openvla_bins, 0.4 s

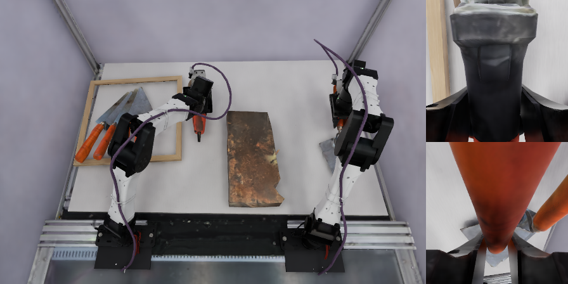R 472 -69 1026, 16 37 91, 99 -2 -17, 26. L -55 -145 1104, 1 -31 95, 100 -4 -2, 54. Camera 964, -3 -47 -88

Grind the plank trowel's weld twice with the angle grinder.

128 128 128 128 128 128 0 128 128 127 128 128 128 41
